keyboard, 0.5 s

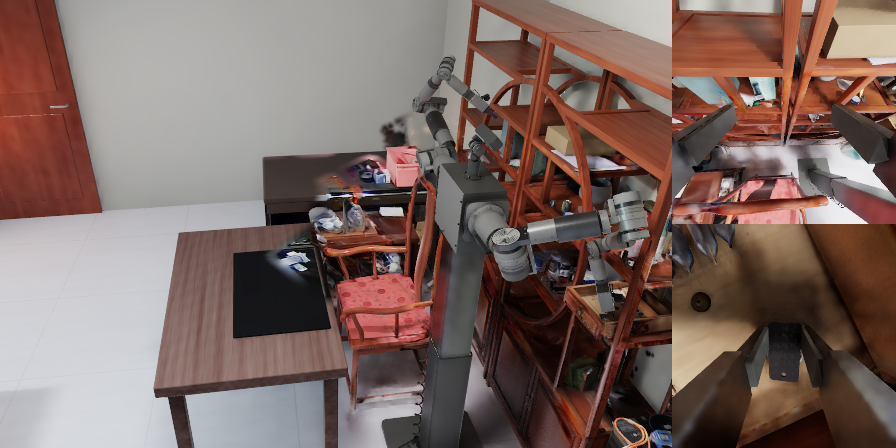R 1029 1381 1721, 39 92 -8, -27 3 -96, 24. L 702 877 2529, 78 62 8, 13 -3 -99, 80. Camera 1428, 0 50 87, 100 0 0

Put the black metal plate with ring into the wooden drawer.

R> a1 f3 w1 z15
